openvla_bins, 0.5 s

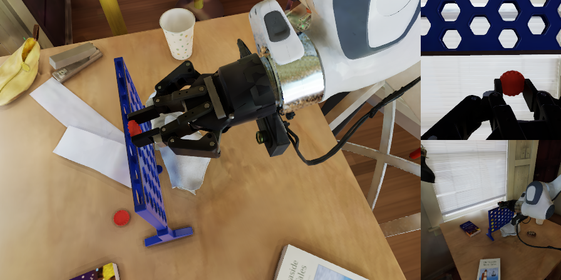R -88 -15 345, -94 33 8, 26 86 -43, 30. Camera 587, -1 -44 -90

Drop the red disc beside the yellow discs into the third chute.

123 131 130 128 128 128 1
